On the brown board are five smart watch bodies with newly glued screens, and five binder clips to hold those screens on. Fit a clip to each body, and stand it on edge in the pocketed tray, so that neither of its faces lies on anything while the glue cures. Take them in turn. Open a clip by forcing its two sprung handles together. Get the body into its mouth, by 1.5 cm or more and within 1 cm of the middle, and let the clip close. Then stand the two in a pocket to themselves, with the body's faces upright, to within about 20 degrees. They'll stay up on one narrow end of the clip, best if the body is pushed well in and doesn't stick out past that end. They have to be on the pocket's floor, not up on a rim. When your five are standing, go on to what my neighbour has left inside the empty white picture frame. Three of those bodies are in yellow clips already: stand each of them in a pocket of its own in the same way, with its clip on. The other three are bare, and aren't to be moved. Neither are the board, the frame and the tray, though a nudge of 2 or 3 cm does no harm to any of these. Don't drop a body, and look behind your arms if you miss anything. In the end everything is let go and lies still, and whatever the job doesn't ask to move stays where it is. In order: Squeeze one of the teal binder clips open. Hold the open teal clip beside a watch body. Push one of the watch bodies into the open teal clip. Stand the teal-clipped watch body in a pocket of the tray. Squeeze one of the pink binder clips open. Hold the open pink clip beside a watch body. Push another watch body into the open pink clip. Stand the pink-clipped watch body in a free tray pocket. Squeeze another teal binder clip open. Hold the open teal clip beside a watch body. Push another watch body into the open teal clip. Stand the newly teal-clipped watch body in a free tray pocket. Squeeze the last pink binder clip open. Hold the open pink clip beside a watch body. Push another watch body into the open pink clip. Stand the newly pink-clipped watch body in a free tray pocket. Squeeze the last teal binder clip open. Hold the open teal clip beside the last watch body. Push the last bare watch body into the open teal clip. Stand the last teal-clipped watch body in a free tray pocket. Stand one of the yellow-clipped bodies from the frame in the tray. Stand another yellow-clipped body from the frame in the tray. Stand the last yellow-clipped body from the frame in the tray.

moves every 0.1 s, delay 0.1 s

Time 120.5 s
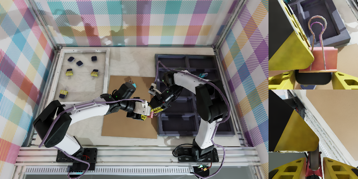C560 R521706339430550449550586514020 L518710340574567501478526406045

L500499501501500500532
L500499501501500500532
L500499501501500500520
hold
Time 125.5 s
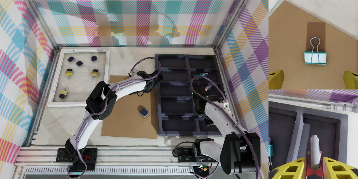C560 R607714334565576506514496401019 L500724389468579552587503549075

R497540507503502501490 L495533521502502497500
R498549497497502500490 L487539520
R499540495497502500490 L487534515499500499500
R499530497 L493525510499500499500
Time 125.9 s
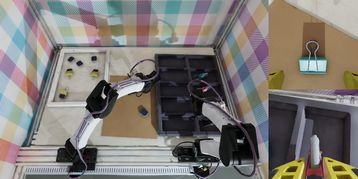C560 R607723336565576506513496401019 L497731393469578554588502548075

R499523496 L501518506
R499521492498501500490 L502517503499501499500
R499519490496501500490 L502514502
R499515490496501500490 L501512501
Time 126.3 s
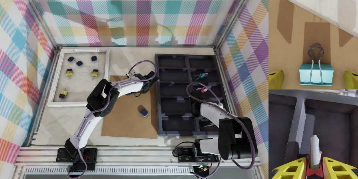C560 R607727337565576507513498401019 L496735395468579553587503549075

R499512490497501500490 L501508502
R499511489497501500490 L502506503
R499511489496500500490 L501506502
R499511489496500500490 L502506502
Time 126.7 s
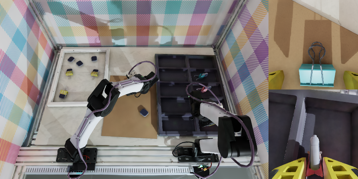C560 R607728337565576506512498401019 L496736395467579553587504549075

R499510491496500500490 L501506501
R499508492497500501490 L500506499
R499508492497501501490 L499505499
R499508493497501502490 L499504499
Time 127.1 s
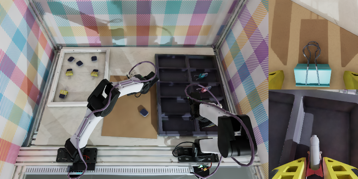C560 R607729336566575506513497401019 L497737395469579553588502548075

R499508493497500502490 L499502499
R499508493497500502490
R498508493497500502490
R498508493497500502490
R499508493497500502490
R499508493497500502490
R499508493497500502490
R498508493497500502490
R498508493497500502490
R499508493497500502490
R499508493497500502538 L498500499500500501475
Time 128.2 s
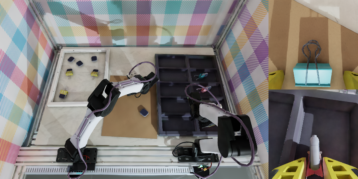C560 R607729336566575506513497401019 L497738395470579553588502548075

R499508493497500502538 L498501499500500501474
R498507494497500502523 L498500499499500501480
R498504497 L498499498499500501492
R498504498 L498500498499500501490
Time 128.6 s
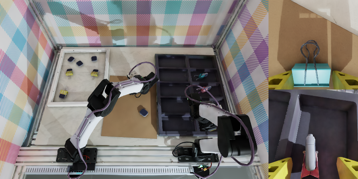C560 R607730335566575505512496401055 L497738396470579554588501548045

R498504498 L498500498499500501494
R495487498 L498500498499500501488
R491471498 L498500498499500501488
R481456499493496507513 L500484499500500500489
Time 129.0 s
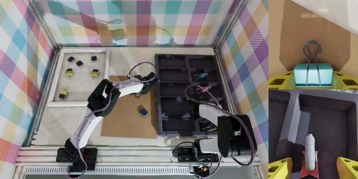C560 R607729334566575504512495401055 L497738396470579554588501548042

R473445504490492511513 L501468500501500498490
R462455504479482522506 L499451496496506500490
R455469499468473530500 L499434493491512502490
R447479497464463537500 L502434491486527500490
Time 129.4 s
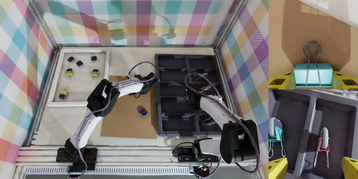C560 R599715341556583506523492403068 L495736393468581549589508545042

R442484498464457541500 L504439488483539498490
R439484499469454545500 L503454482482550497490
R437482501475452548500 L504469478482556497490
R435479503483451551500 L511477479486561495490
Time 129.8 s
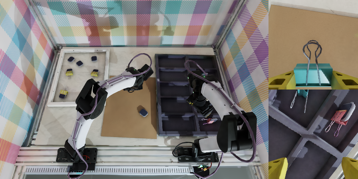C560 R584711345521598495562482423068 L492724387481590539598517510041

R433477504489451554500 L519476483491564491490
R431474506497452556500 L528471487499566486490
R430471507502454558500 L535466489504567482490
R429468509510457559500 L541465491510567480490
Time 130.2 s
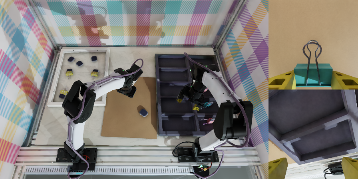C560 R567708350480597484591513460068 L489724376500597523587512452041

R429465512516460561500 L546464492514567478490
R428466513522466559500 L550464492519566476490
R427467514526471558500 L553462492522565475490
R434478511522481546500 L556460492525564473490
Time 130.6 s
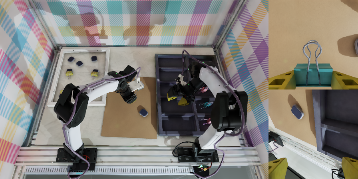C560 R549704353441578479580560497068 L496723368524596513544501410041

R440491504516488533500 L559457492528563471490
R460494502509494522500 L560457489531562469490
R475491506506498516500 L560456487533561467490
R486486509505501512500 L557456488532554468490
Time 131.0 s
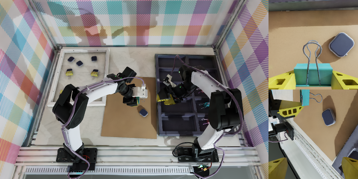C560 R535704353426564479562577517068 L506722363547588504490510401041

R490487506502501510500 L553455489531548468490
R492487503501501509500 L542460495524533474490
R493487502500501509500 L531466499517521480490
R493489501500501508500 L524469502512512484490
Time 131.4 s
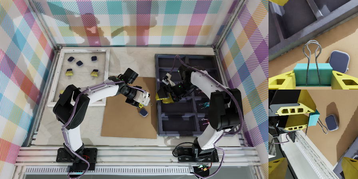C560 R533703354424562481559579519068 L516718359562578497456532416041

R495491501500500506500 L521472503509508486490
R497493501500500504500 L519473504508506487490
R499496500 L519474504507506488490
R500498500 L516476504506504489490
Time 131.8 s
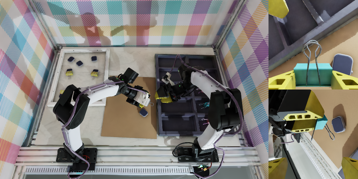C560 R532701354420557481554582518068 L518716359566575496453537420041

L513479504505503491490
L509482505505501494490
L505485505504500496490
L503488504503500498490
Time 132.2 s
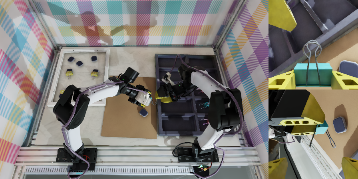C560 R532701355420557481554582518068 L521713359571571496453542422041

L502492503
L501496503
hold
hold
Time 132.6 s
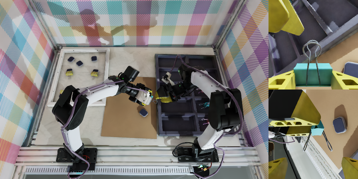C560 R532701355420557481554582519068 L522710360572569497454545423041

hold
L499502500
L498502500
L498502499
L498502499
L498502500
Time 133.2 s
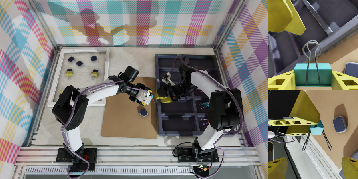C560 R532701354420557481554582518068 L522710360572569497454545424041

L499502499
L498502499
R494507503501500501500 L498502499
R487514504502500503500 L498502499
R483518499501499503500 L499502500
R481521492498498503500
R485517491497499502500
R490511495497500502500
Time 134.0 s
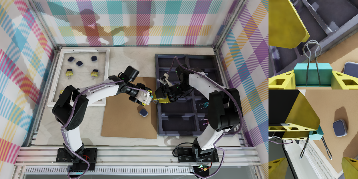C560 R529704354420557481553582521068 L522710360572569497454545423041

R493508498498501503500
R494507498498500502500
R495507497498500502500
R495507496497500502500
